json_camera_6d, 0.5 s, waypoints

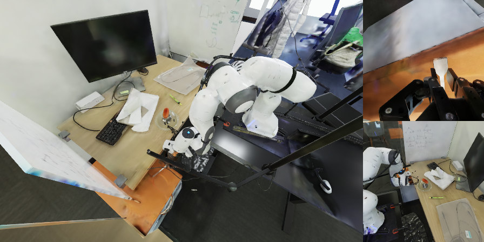R -99 299 910, -39 69 61, 48 72 -50, 24. Camera 801, 0 -57 -82
{"arm": {"position": [-0.099, 0.299, 0.910], "rotation": [0.785, -0.097, 0.612, 0.479, 0.721, -0.501], "gripper": 0.024}}

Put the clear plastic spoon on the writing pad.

{"arm": {"position": [-0.005, 0.150, 0.874], "rotation": [0.723, -0.305, 0.620, 0.667, 0.541, -0.512], "gripper": 0.000}}
